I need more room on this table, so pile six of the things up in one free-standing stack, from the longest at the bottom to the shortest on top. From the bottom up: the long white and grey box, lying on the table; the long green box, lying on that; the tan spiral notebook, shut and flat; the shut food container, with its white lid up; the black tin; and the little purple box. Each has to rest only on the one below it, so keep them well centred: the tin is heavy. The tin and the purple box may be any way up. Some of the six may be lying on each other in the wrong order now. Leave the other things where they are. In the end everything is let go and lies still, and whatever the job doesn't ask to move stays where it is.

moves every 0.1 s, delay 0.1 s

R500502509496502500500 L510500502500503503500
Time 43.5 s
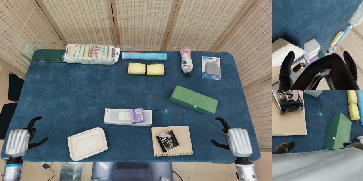C568 R591671269448573545507451587097e613602192 L392677271564559550489443581096e378614195

R501504519492505500500 L520501504500506505500
R500504530488507500500 L536501506499511508500
R499506535485509500500 L544501508499514511500
R495506538485507503500 L552500509499517513500
R493507540485504507500 L554501510498518515500
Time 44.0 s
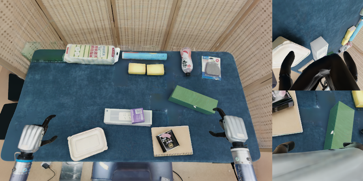C568 R591674281453581535517469594097e612594202 L407678274561569540511443582096e378612201

R492510545484504507500 L550500509498518513500
R490511549483504507500 L544499508499517512500
R487511542485504505500 L545500508499515513500
R489510535488505502500 L550499509499515512500
R488514533486507500500 L552498510498516513500
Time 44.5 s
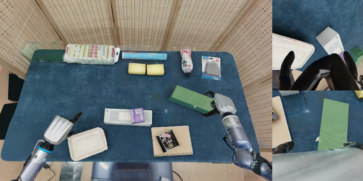C568 R588680302447583516528499596097e604585222 L432678278550584521548453574096e379606214

R487517535485508498500 L553498511498518516500
R486512530489506499500 L555498510498518516500
R488510522492504499500 L555498510498518515500
R495506510495503499500 L551500509498516513500
R496501504 L547501510499514512500
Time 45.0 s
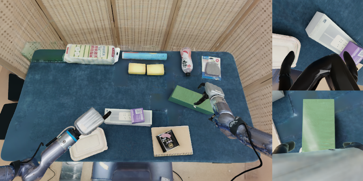C568 R584687316451587505538517591097e588582241 L460678283529596507579473555096e387597232

L546502508498514512500
L546502506498515513500
L550502507498517514500
L554504509498518516500
L553503508499517515500
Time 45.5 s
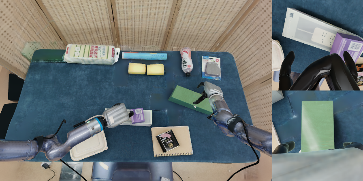C568 R583687316451587504539517590097e586581242 L483679288504600499595496531096e405588249

L549503505498514512500
L536503503498510509500
L526502502499508507500
L513502500500505504500
L505501499
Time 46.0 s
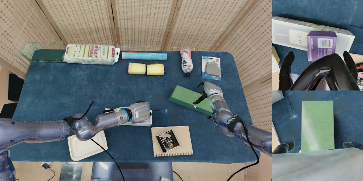C568 R583687316451587504539517590097e586581242 L502681292486599498598514513096e425582256

hold
hold
hold
R500508498 L499508497
R500514496 L499514495
R500512496 L498512496
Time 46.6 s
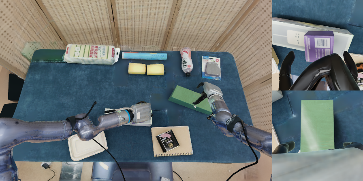C568 R583689316451587504539517591097e586583243 L502682291486599499598514511096e426584257

R501509498 L499509499
R501509500 L499510500
R501510499 L499511498
R500508499 L499509499499499500500
R500506500 L500507500
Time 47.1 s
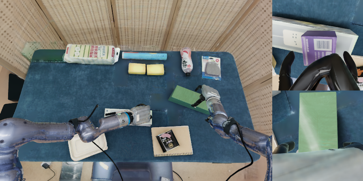C568 R583694315451587504539518591097e587587243 L502687290486599499598514511096e427587257

R500506500 L500507500
R501506501 L499507499
R501507500 L499507499
R500505500 L499506500
R500502500 L499503500
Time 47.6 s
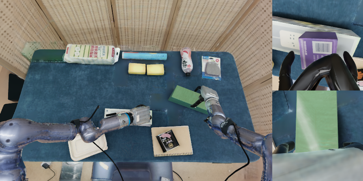C568 R584698315451587504539518591097e587590243 L502691290486599498598514512096e428590258

hold
hold
hold
R500500500500500501460 L500501500500500500460
R500500500500500501460 L500501500500500500460
R501500500500500500460 L500500500500500500460
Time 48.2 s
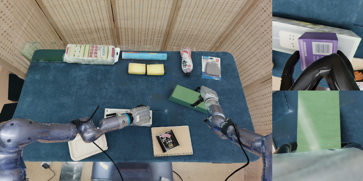C568 R583698315451587504538518591082e587591243 L502691290486599498598514512067e428591258

R501500500500500500460 L500500500500500500460
R501500500500500500460 L500500500500500500460
L500500500500500500460
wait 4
R498489500 L498489501
R497478499 L497479501
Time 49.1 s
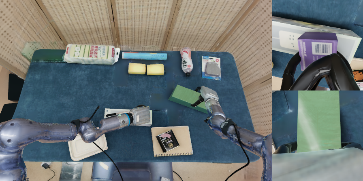C568 R584698314450587504539518590082e587590243 L502691289486599498598514512061e427590258

R484474499501498499490 L486480505501496499490
R472477497501496499490 L475486506501491499490
R455479492500493500490 L458492508500486500490
R449477491501493500490 L449492511500483500490
R443476490501493500490 L442494513500482500490
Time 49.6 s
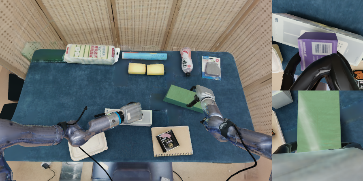C568 R570687311451587501533518593082e583579244 L489684291487599496596514525061e422581255

R441475490501493500490 L440495512500481500490
R438475491501493500490 L439497511500481500490
R439475491501494500490 L440499511501481500490
R438477489501494501490 L440504511501482501490
R437480488501494501490 L440508510500483501490
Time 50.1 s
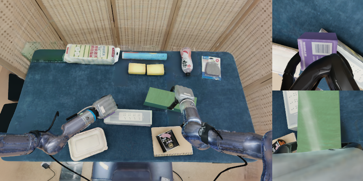C568 R541676305451587496523518596082e569570247 L458683297489599492582514555061e410578250

R436488485500494500490 L444515510500484500490
R435494483500494500490 L448520510500485500490
R436502480500493500490 L452526507500484500490
R438507480501491500490 L452530507500482500490
R446511480500492500490 L457531505499483500490
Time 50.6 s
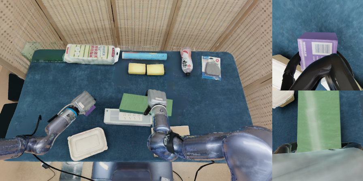C568 R510673297451587491513518598082e550569250 L431692302491599490562514577061e402585246

R453513481500493500490 L462528505499486500490
R466511487500495500490 L474522503500490500490
R474509490500496500490 L481517502500493500490
R487504496 L492509500500497499490
R494501498 L497502500
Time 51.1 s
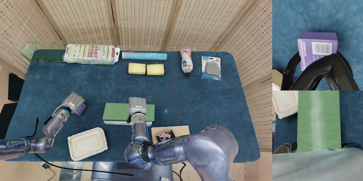C568 R492678290452587486504518598082e537576252 L416703304494599488546514587061e400595246

hold
hold
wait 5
R500502499 L499503500
R500505499 L499506500
R500507499 L499507499
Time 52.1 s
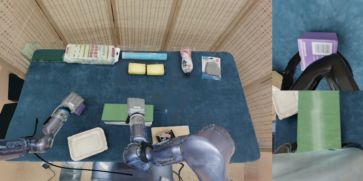C568 R491679290452587486503518598082e536577252 L415704305494599488546513588060e399596245

R502505500 L500505499
R503505501 L500505499
R502506501 L500506499
R502506500 L500506499
R502503501 L500503499
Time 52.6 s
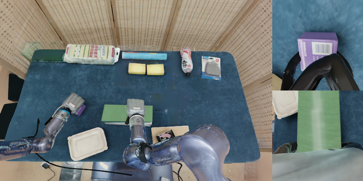C568 R490681289452587486502518598082e535579252 L415707304494599488546513588060e399599245

R502501501
R502501501
R502501501
R502501501
hold
hold
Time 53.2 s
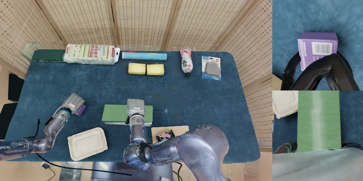C568 R491682289452587486503518598082e535579252 L415708304494599488546513588060e399599245

hold
R501500500500500500520 L500500500500500500540
R501500500500500500520 L500500500500500500540
R500500500500500500514 L500500500500500500528
R500500499500500500505 L500500500500500500508
hold
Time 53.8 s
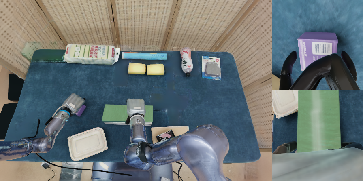C568 R491682290452587486503517598088e536579252 L415708304494599488546513588088e399599245

hold
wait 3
R501490500 L500489500
R501479500 L501479500
R502479502501498500500 L502476502501503501500
R504485501502496499500 L504479500502506502500
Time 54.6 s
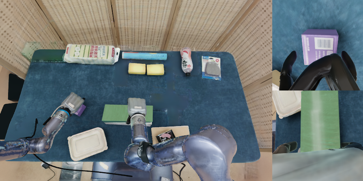C568 R492677290453587486502517598088e538576252 L415703303494599487547514587089e399595245

R510490502504490496500 L510479494503512504500
R516492504505486494500 L515477491504517505500
R524492505507481493500 L520474489506522505500
R528491505509477491500 L522471487507525506500
R531492503509475490500 L521474479506526507500
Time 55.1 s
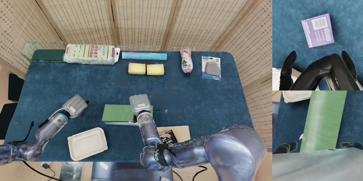C568 R499671291465592484478509597088e547570251 L423691299485599497569513571089e396585242

R530492501509474490500 L520476474506526507500
R528495496509474490500 L516483473506522506500
R525497492509475490500 L511489475505519506500
R521499485511475491500 L509493473505519507500
R518500482513475491500 L509494471507521508500
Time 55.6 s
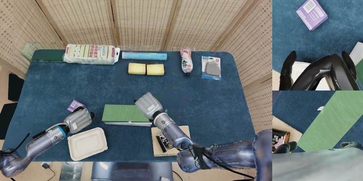C568 R511668290487599489440501580088e565567247 L432683286476596514590516542089e394578238

R514504476513475492500 L509497464507522509500
R511504473513476492500 L509498459507523510500
R511508469513476492500 L509501455507524510500
R511510469513476492500 L507503454507524509500
R516515471512477492500 L507506455506523509500
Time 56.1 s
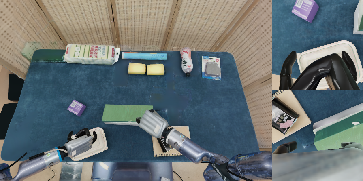C568 R518670276504599515408498540088e580572243 L437681265471586542595531500089e391577235

R518518474512477492500 L507508457507524510500
R521521478509477491500 L507511462507524510500
R521522480505476490500 L507513465506523510500
R525524484504475489500 L506513474505521510500
R527526486504474488500 L504513480504519510500
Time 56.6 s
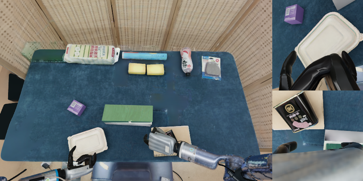C568 R527680263509594533400510498089e585577242 L441686246480574565580551467089e388581233

R526526489504476489500 L505513485506521512500
R523524490504479491500 L506515485506524514500
R518519493503485493500 L505518488506524515500
R513514495501489495500 L504519491506524515500
R506507498500494498500 L503518494505521513500
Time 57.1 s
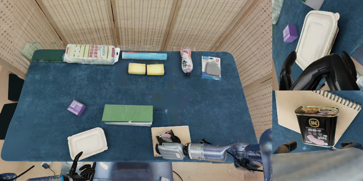C568 R539692258511590541410527465089e582581245 L444693238495561579546572447089e390582236

R501502500 L503517496504518511500
L501514496502512509500
L500511497501507507500
L500506500501503504500e525503527
L497503503499498502500
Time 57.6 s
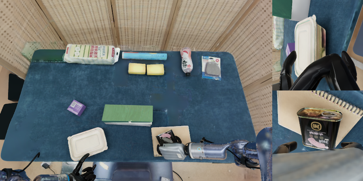C568 R540693258510590542412528462089e582582245 L446700236509555583518581444089e393585239

hold
hold
hold
hold
R501507499
R501514498
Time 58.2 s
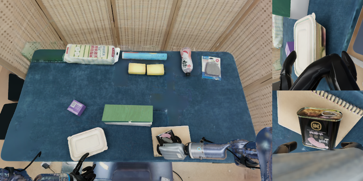C568 R540693258510590542412528462089e582583246 L445700237508556583518581444089e394585241

R501518498
R501517500
R505510502
R508503504
R508501504499501503500
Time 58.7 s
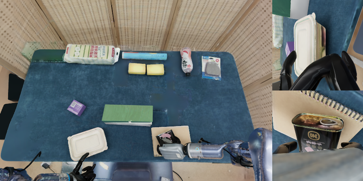C568 R542700258510590542412528462089e583590246 L445700237508556583518581444089e394585241

R508502502498500505500
R508502502497500509500
R506501501495500512500
R504500500496500511500
R503499500497500509500
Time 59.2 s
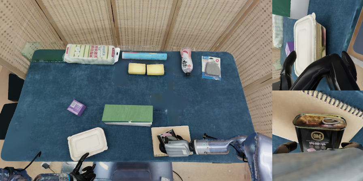C568 R544700260497593536409512461089e586598244 L445700237508556583518581444089e394585241

R501500500494501504500
R500501500493501500500
R499501501493500498500
R500502501493500497500
R499502501493499497500
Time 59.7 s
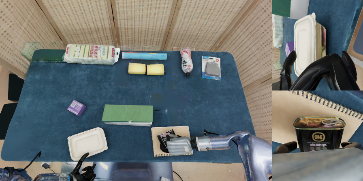C568 R545700259495597524408504462089e585603244 L445700237508556583518581444089e394585241

R500502501493500497500
R500502501493500496500
R500502501493500496500
R500502501493500496500
R500503500493500497500
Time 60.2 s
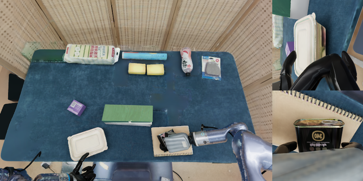C568 R545701260500599510408504461090e581602246 L445700237508556583518581444089e394585241

R500504500493499497500
R500504500492500496500
R500504500492500496500
R501505500493499496500
R501505499493499496500
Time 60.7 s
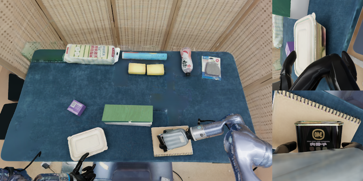C568 R545701260506600495408504461091e577605248 L445700237508556583518581444089e394585241

R501505499493500496500
R501505499496500497500
R501504499
R501504499
R502504499
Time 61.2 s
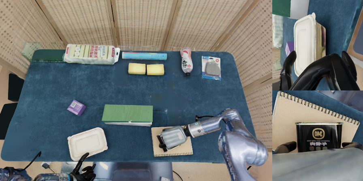C568 R544702260509599488408504461092e575607248 L445700237508556583518581444089e394585241

R502504499
R502504499
R502504499
R502504499
R502504499
R502504499
R502504499
R502504499
R502504499
R501502499500500500460
R500500500500500500460
R500500500500500500460
R500500500500500500460
R500500500500500500460
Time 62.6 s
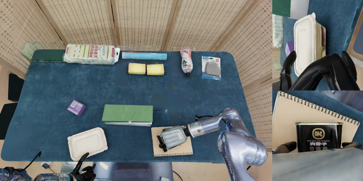C568 R544702260509599488408504460092e575607248 L445700237508556583518581444090e394585241

hold
R501491501
R501481502
R503480508501505500490
R505486512501509500490
R510492522501515501490
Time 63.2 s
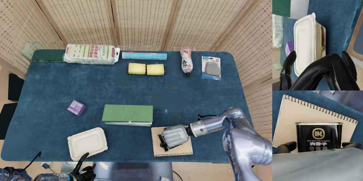C568 R546697261510599487407505464092e576602249 L445700237508556583518581444090e394585241

R514494531501520501490
R518495535501523501490
R518494536501525501490
R515494531501523501490
R513495526501520501490
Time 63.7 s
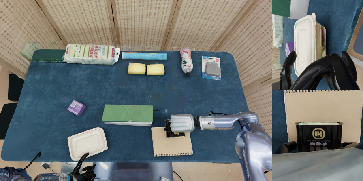C568 R553694276504599484400505501092e582600246 L445700237508556583518581444090e394585241

R513495527501523501490
R515495531501528501490
R516496532501528501490
R516499532501526500490
R513501527501521500490
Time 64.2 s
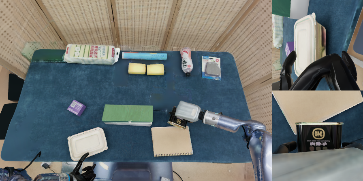C568 R561694290497599484410504543092e586594244 L445700237508556583518581444090e394585241

R510501522501517501490
R511503522501519501490
R513505525501522500490
R513506526501523501490
R513506527501523501490
